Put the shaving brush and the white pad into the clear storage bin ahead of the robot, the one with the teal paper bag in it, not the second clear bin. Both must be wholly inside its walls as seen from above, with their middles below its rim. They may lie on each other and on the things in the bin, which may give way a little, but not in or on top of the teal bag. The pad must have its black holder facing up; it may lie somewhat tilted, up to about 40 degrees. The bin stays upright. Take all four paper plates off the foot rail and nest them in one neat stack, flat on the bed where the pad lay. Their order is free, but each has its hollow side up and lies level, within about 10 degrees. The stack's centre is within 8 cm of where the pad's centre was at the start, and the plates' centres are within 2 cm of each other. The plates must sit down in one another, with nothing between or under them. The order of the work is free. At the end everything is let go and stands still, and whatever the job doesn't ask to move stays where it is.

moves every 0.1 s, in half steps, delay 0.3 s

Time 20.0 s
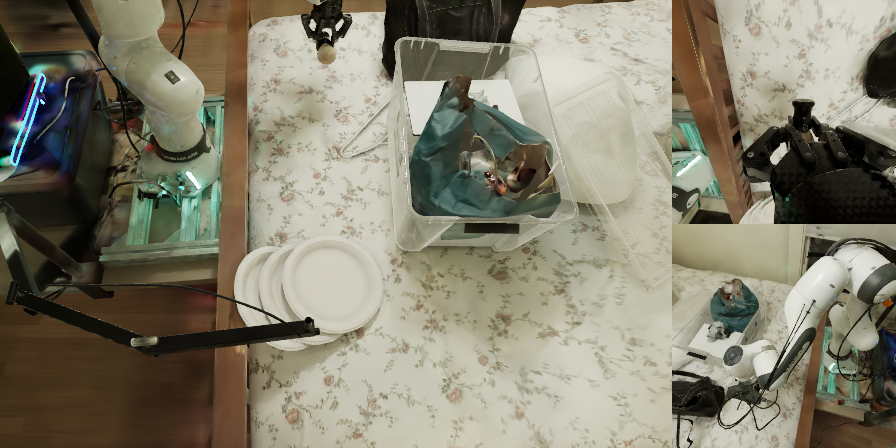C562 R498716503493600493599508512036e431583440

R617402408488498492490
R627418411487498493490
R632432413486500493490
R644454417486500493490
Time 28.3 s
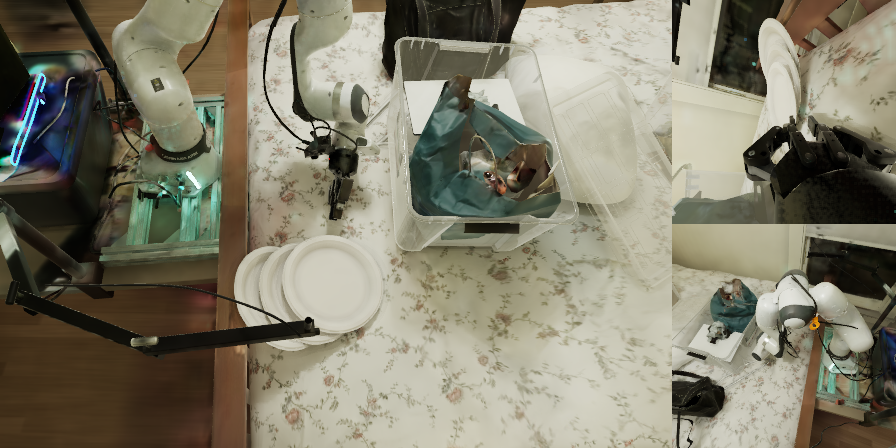C562 R504749384485531406470589535030e473615449

R526500488497494497500
R520500490
R513502492
R506502496
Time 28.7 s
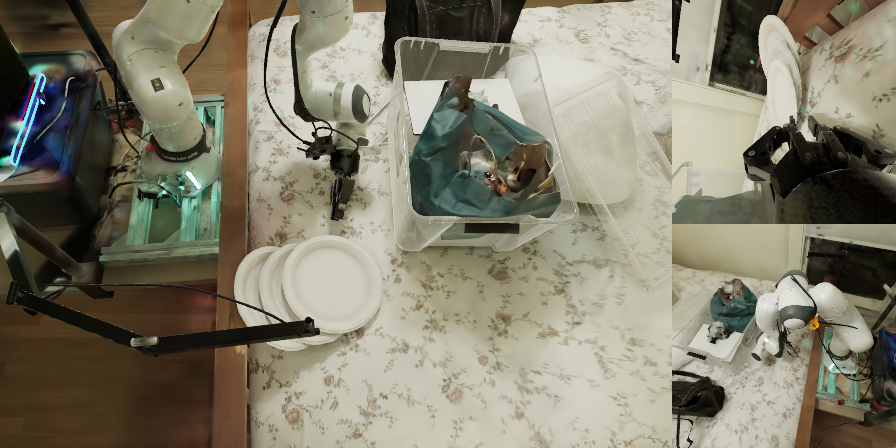C562 R505749384486531406470589534030e473615449

hold
hold
hold
hold
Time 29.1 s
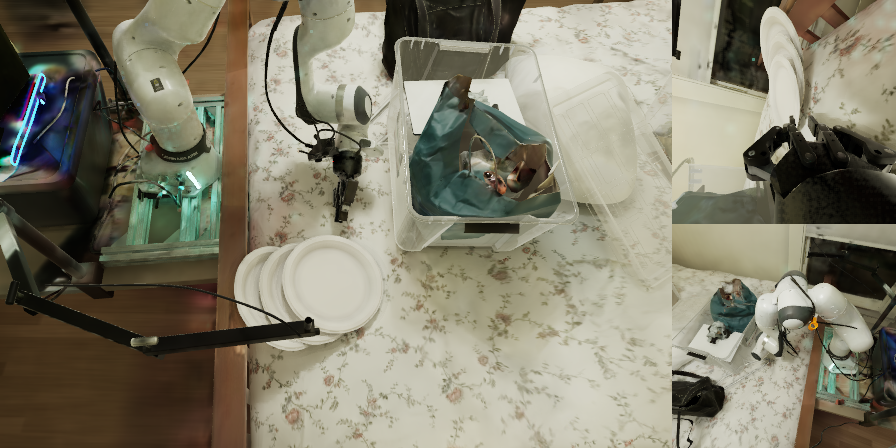C562 R507749383488530406471590533030e474616449

hold
R498504489503496499500
R495508477503492497500
R489518452506490496500
R481524432506490496500
R479528421505494498500
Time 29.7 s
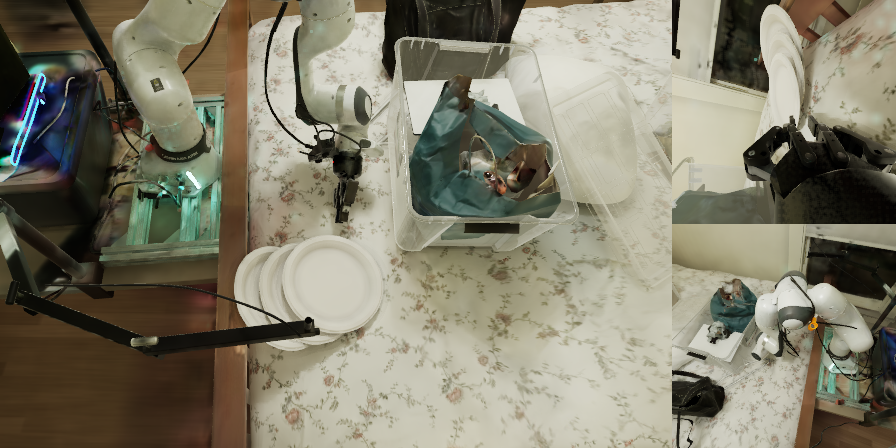C562 R508749382489530405471590532030e474617449

R478528418
R484522437
R488518456
R493510478
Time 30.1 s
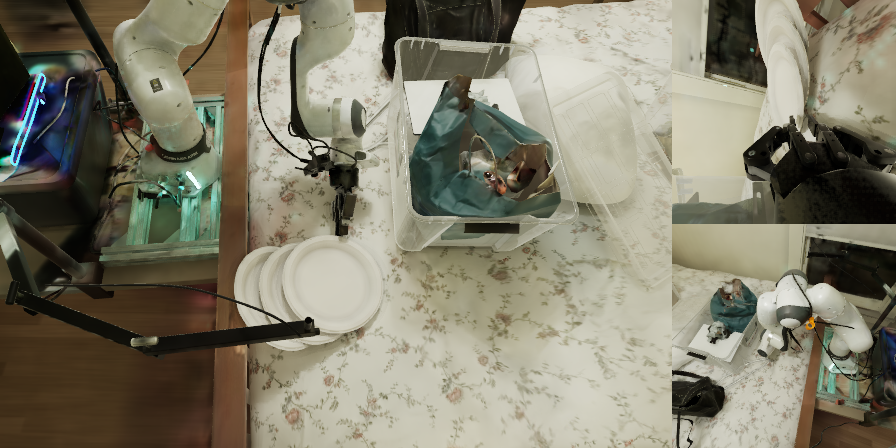C562 R507753373495532406471590533030e475617446

R496506492
R498502499500498500470
R498502499500498500470
R498502499500498500474
